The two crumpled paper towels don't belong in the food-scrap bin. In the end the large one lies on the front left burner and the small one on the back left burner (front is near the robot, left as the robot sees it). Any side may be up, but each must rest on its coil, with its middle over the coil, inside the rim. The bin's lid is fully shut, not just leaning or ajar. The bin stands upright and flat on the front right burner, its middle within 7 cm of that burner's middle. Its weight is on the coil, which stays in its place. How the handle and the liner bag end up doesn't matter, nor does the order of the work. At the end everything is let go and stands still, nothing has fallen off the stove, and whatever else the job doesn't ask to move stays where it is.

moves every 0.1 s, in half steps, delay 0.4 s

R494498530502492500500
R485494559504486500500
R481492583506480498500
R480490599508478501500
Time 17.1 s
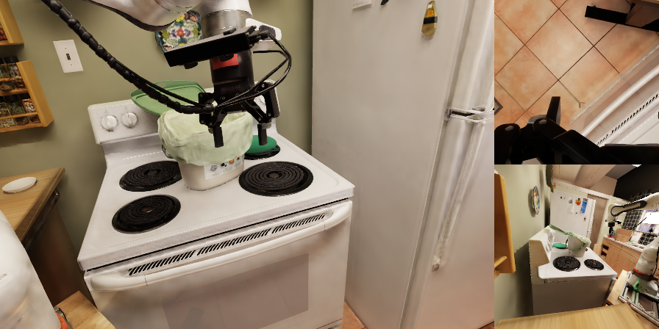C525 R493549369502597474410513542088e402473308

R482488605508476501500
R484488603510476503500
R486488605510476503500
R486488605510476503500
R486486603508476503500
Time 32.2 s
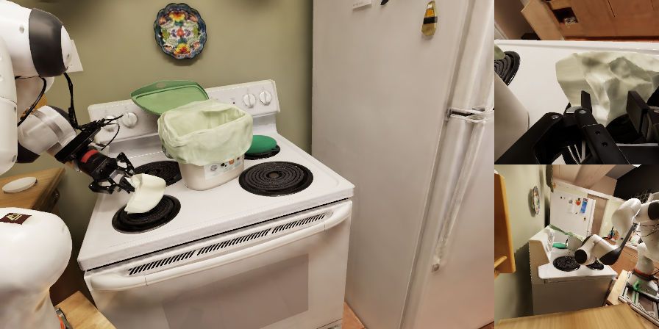C525 R412591424584536460447543427038e400493370

R503498512509494493526
R503496512509494493517
R503498508509496493509
R502500506506496496500
hold
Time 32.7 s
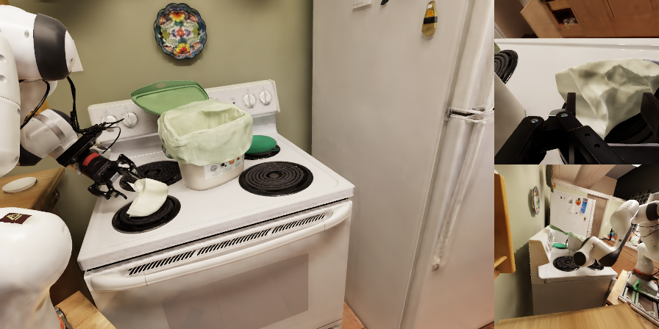C525 R412592424585535460448544427071e399494372

hold
R504502498
R504502496
R502500496
R502498496
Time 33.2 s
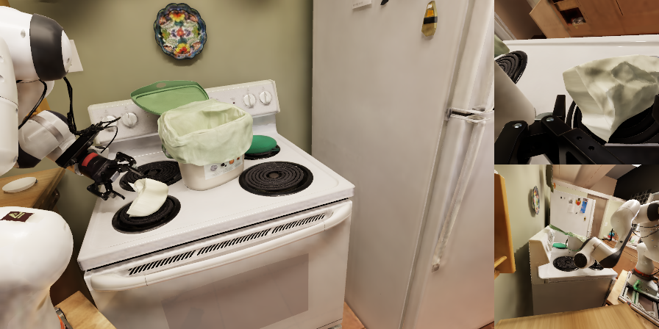C525 R412592426587534463450548428080e398494372

R486464503
R471428512
R467398515501500508500
R467380513503498516500
R483376507504498530500
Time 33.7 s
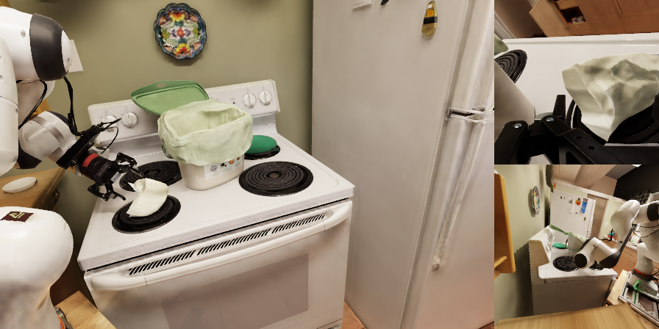C525 R412592426587534463450548428080e398494371

R498378496507498541500
R513384493508498551500
R523390488510496553500
R531398486512494555500
R533406487512492553500
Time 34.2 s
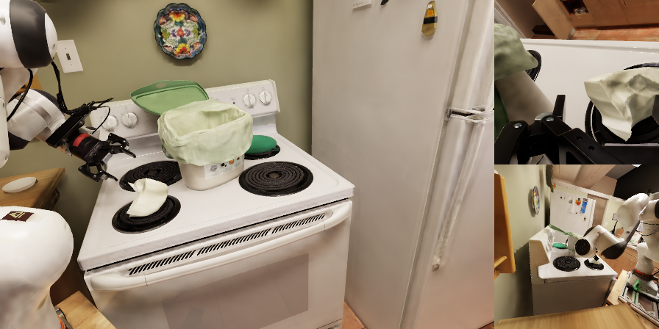C525 R408575430584544468448548429080e398487361

R541418493512490553500
R546430500512490553500
R553444512512490551500
R561454521512492551500
R545474518507492539500
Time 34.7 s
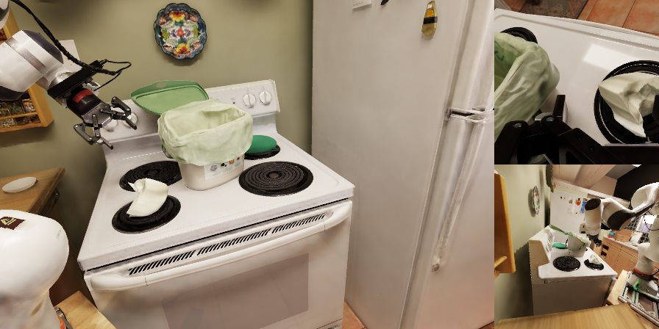C525 R414555432566571475436536432080e402476339

R546486526505492535500
R547492538505492535500
R551494544505492537500
R560494553507492537494
R563498559507492537494
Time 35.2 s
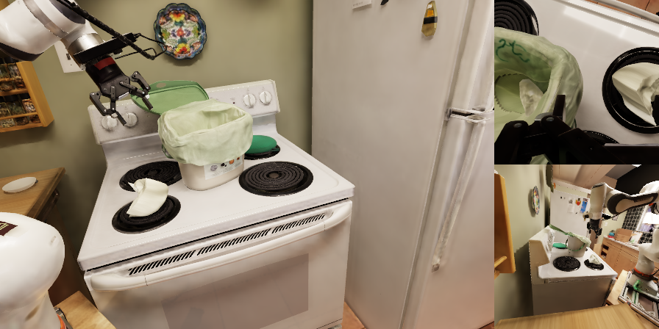C525 R426545435547587484430526433080e403473327

R565504567507492537495
R540506555502492528500
R541510561502492526500
R545510568504492528500
R551510570506492531500
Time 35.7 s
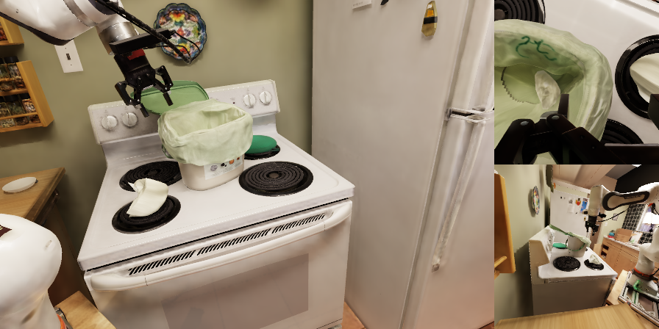C525 R440544442529595492428516432074e406473328

R543508560504492526500
R540508557502492524500
R530508555502492520500
R524506552502492520500
R522506546503494518500
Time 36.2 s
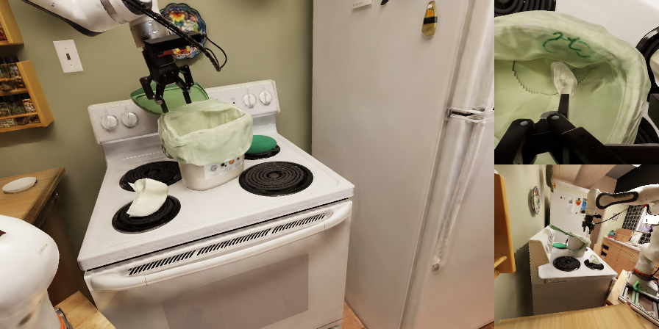C525 R451545449516599496428509432074e411475334

R519506542503494518500
R513506535501494516500
R509504533501494514500
R508504531501494514500
R508504531501492514500
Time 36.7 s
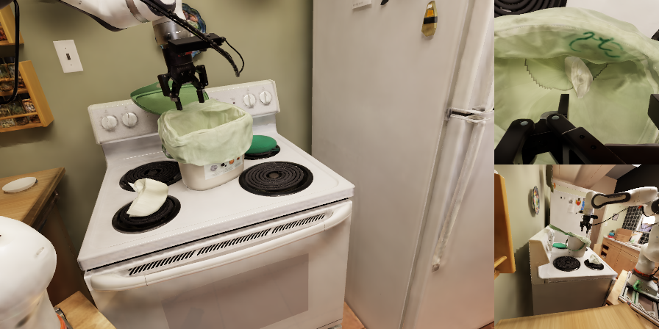C525 R457546455508600498428505431074e415476340

R508504529499492514500
R504504524499494512500
R498504520497494512500
R493504515497494510500
R491502513497494510500
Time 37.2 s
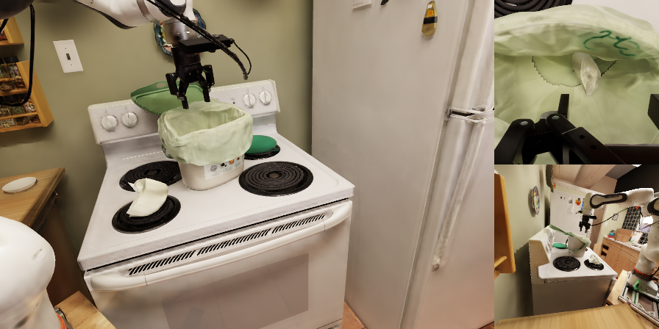C525 R460546458505600500428504430074e417478343

R491502511497494510500
R491502511497494510500
R493504509497496508500
R497504508
R498502506
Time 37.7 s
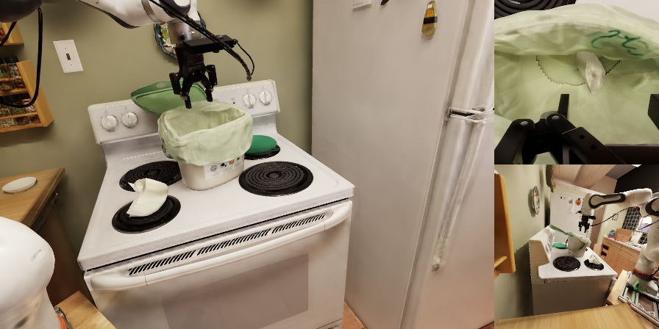C525 R461546459503600501429503430074e418478345

hold
hold
R496498498
R498498496
R500500496
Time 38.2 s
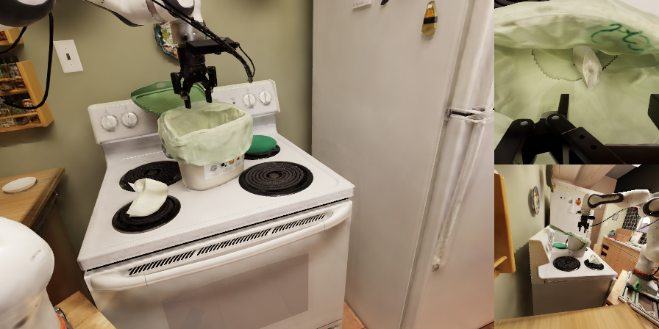C525 R460547460500600499430499429074e419479347

R500500496
R500500496
R498500496
R498500496
R498500496
R496528504498496498500
R493556511498490496500
R492578519496488494500
R496596526497484492500
R502604528497482490500
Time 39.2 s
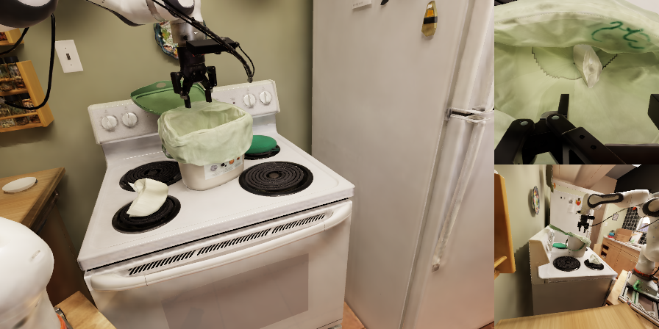C525 R460547460499600499430499429074e419480348

R504600528497482490500
R506600523499486490500
R507598519499490492500
R509580513501494492500
R509582509501496492500
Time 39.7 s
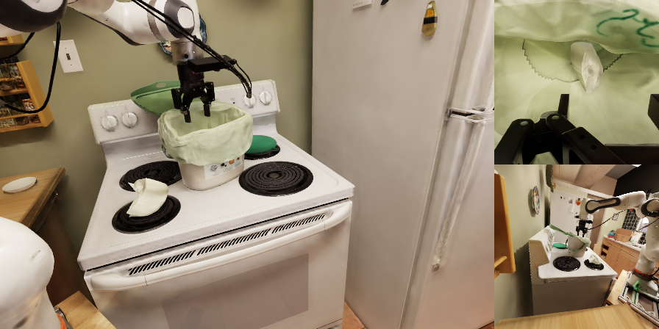C525 R457562463500600497435498424074e420481351

R511586507503496492500
R512576505502496494500
R512572503500496494500
R512566503500496494500
R514558503501496492500
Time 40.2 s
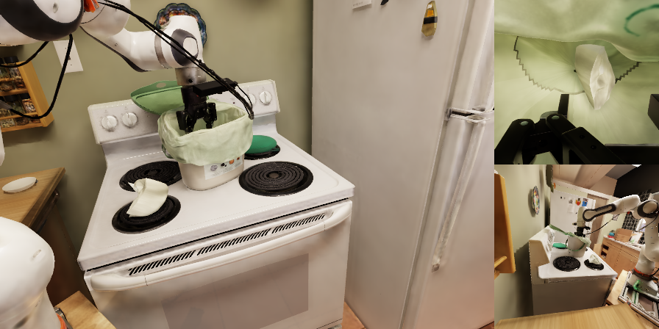C525 R457576464501600496437497422074e421483355

R514550503503496492500
R514546503503498492500
R514542503502498494500
R514532503500498494460
R514522505500498494460
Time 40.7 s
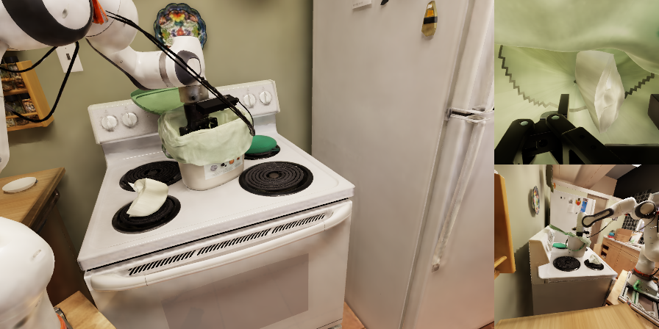C525 R457589464501600496438497422074e423485357

R514514505500498494460
R513510507503498492460
R513508507503498492460
R514508505503498492460
R510508503500498494465
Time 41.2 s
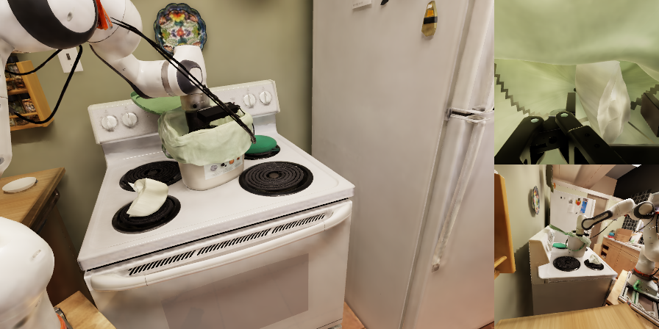C525 R457593464501600495438497422053e423486358

R506508502500500496472
R502506502500500498472
R502504502500500498472
hold
hold
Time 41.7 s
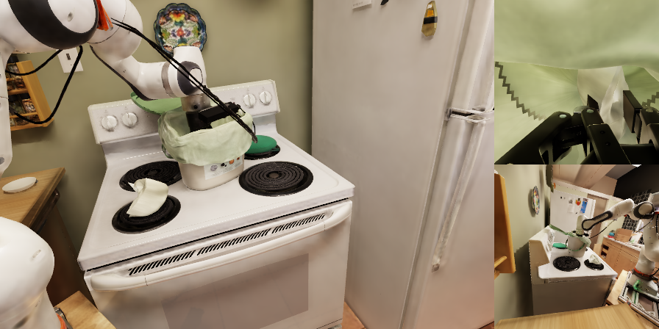C525 R459594464504600497439499421028e423486359

hold
hold
R498456500
R496410502
R494366502
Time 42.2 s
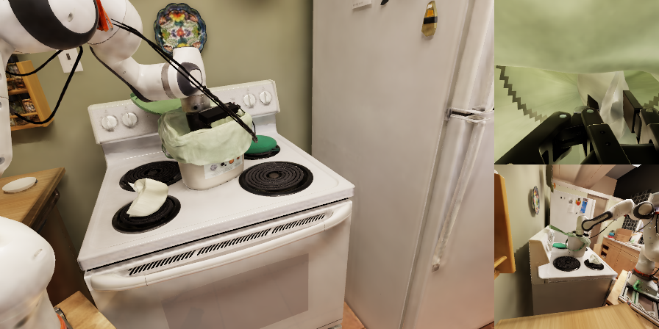C525 R459594465505600497439500421028e423486359

R490336497
R487324491502504502490
R483326487506506504490
R478332480512508505490
R470338476514508505490
R455344466516510501490
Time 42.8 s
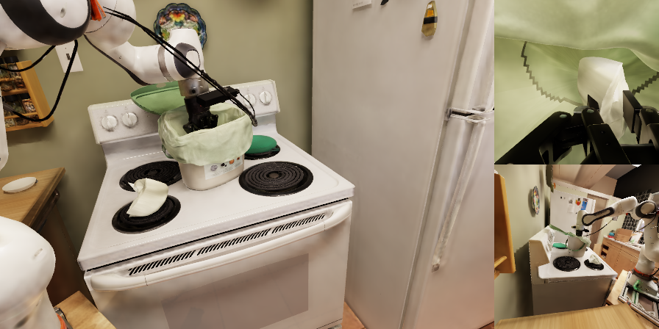C525 R460576466506600498438502421028e421483355

R443348461518510497490
R445392465512506499490
R454438468506504500490
R468478473
R482500478
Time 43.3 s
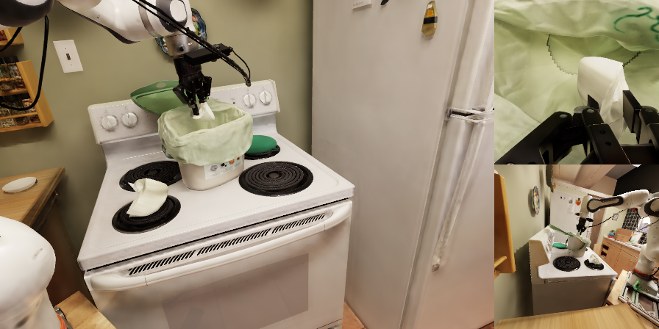C525 R458547465510599508434512426028e417479346

R485504485
R487500487
R487494489
R489492489
R493492491
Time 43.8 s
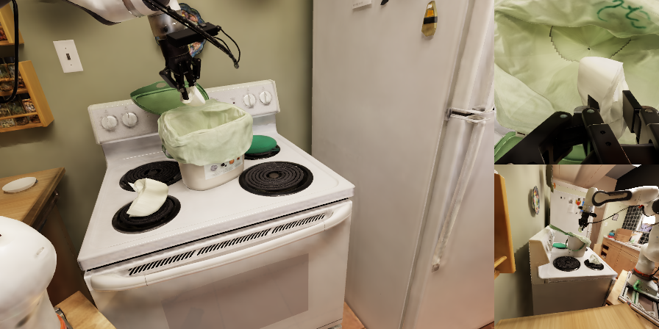C525 R454539463511599511433515428027e414476339

R494494494
R496498496
hold
hold
hold
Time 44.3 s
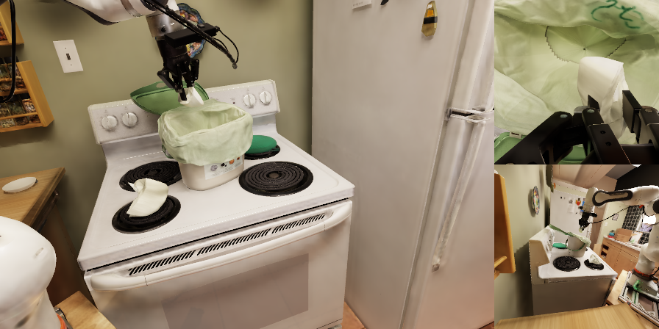C525 R453539461511599510433514427027e413476339

hold
hold
hold
hold
hold
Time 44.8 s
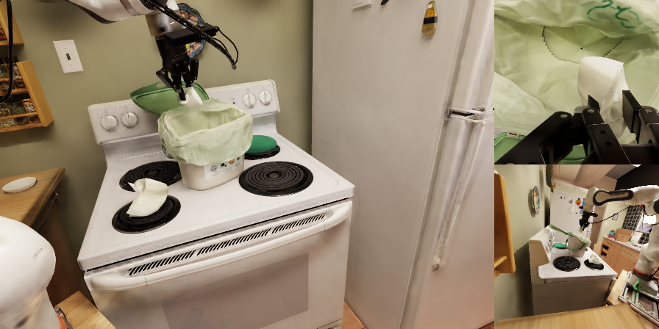C525 R452539461510599510432514428027e413476338

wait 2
R472498498504500496490
R442498493507502493490
R417496487511506489490
R433496485509506489490
R434496477511508487490
R436496475511510485490
R428498474514512481490
R445498480511510485490
R441500481511510483490
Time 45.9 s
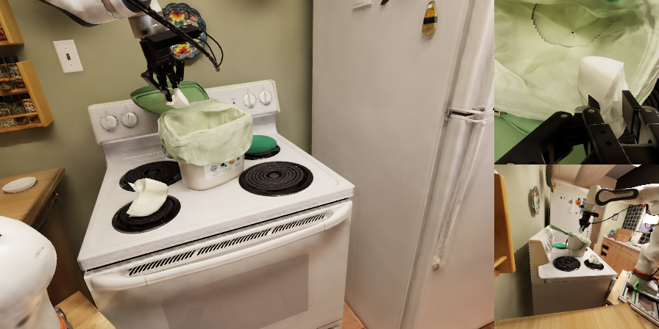C525 R441539461511599513433517428027e410474334

R439500481513510483490
R429502482514510481490
R447502486511508485490
R443508489513510483490
R442514495518512481490
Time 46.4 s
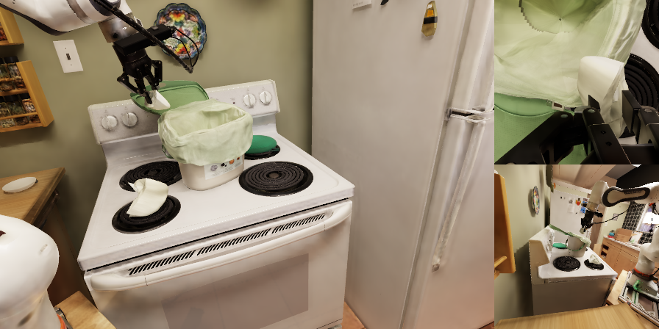C525 R427539458518597518431525432026e405473326

R432520501520512480490
R448516500515510483490
R451528506511506487490
R457538517509506491490
R452550526509504493490
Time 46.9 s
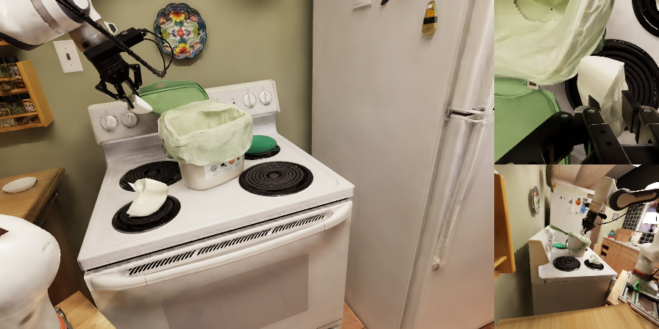C525 R412541456527593523430536438026e401473321

R457566539506502494490
R464578549506502496490
R471586558
R482564549
R484564551
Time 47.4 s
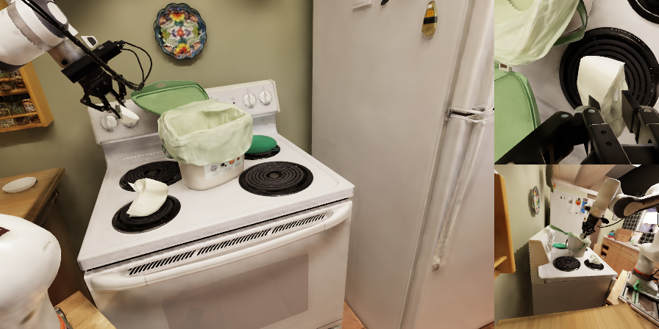C525 R401548457532591526430541441026e399473322

R486564555
R485570563
R486554555
R489560557
R493566562
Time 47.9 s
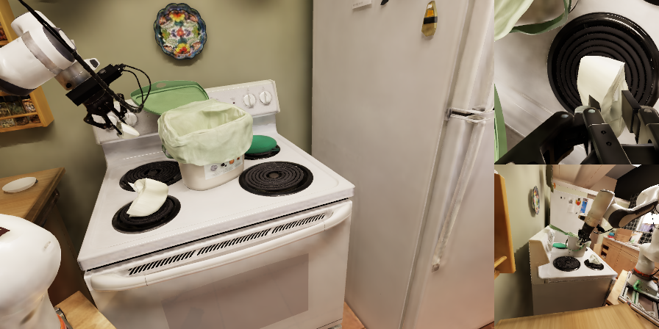C525 R398562462533591526430542442026e402474332

R497576566
R496560556
R504564556
R515566557
R525574560
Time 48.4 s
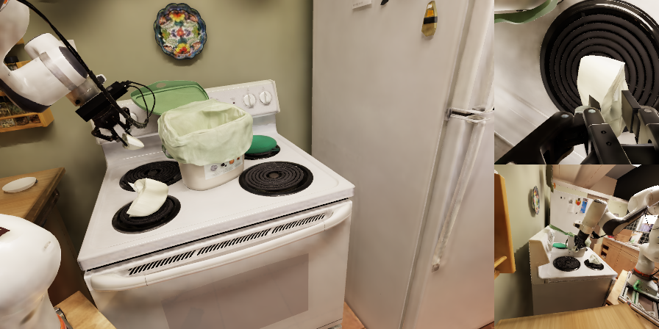C525 R397575469533591526430542442026e405477342

R520558550
R520558548
R518558546
R515552541
R511550537
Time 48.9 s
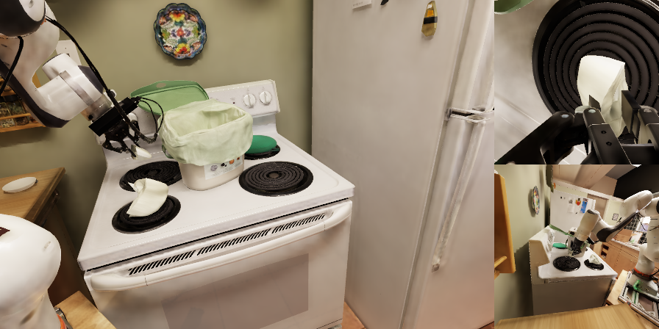C525 R399586474533591526430542442026e408480351

R506544531
R502542528
R500528526504500496540
R498518524504500496540
R496508524504498496540
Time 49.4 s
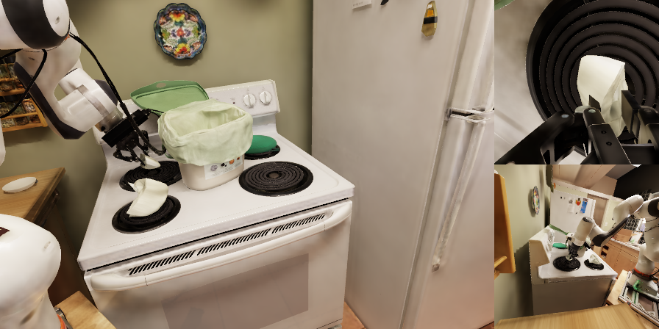C525 R403596477533591526430542442026e411484358

R496504522506498496540
R496502522506498496533
R498502520504500496525
R497504516504500498516
R497504512502500498508
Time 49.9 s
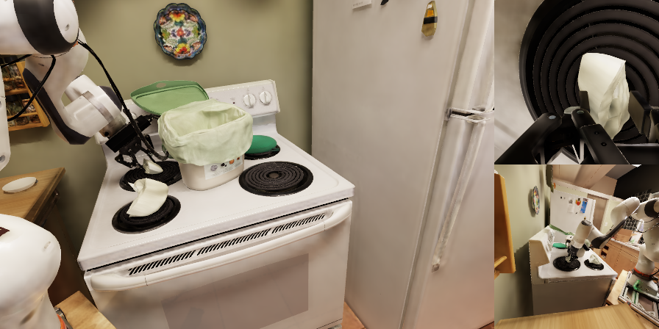C525 R403600478533591525430541442046e412486361

R499504508
R500502504
hold
hold
hold
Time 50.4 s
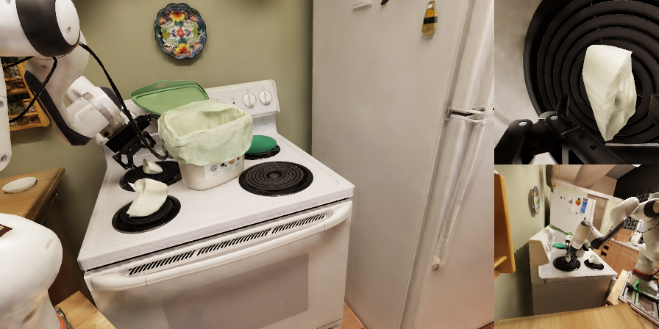C525 R403600481534590527431544443075e411486362

R502498496
R502498496
R489454485
R476410472
R472370452
R476344430
R493338409
R511346393494498498500
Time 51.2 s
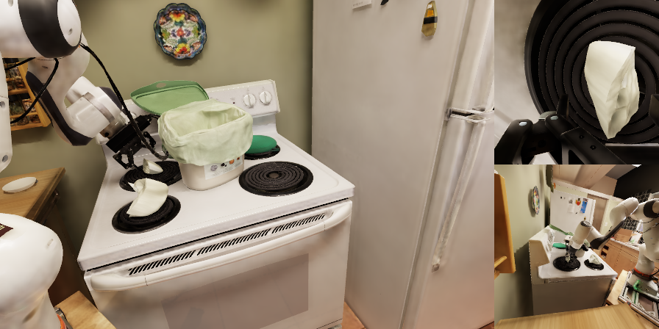C525 R402598482534590529430544444075e410485359

R525358384494498498500
R534366380494498498500
R547378389494498498500
R560388398494498500500
R571416419489508509500
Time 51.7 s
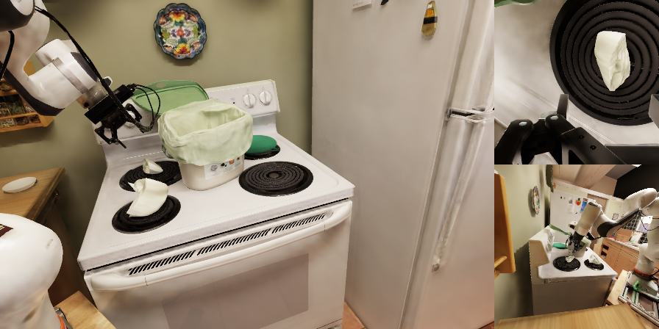C525 R399569473533589530430545445075e405477343

R573444438484518519500
R577470460480526526500
R576482480477530532500
R574492498479530534500
R565498511481526533500
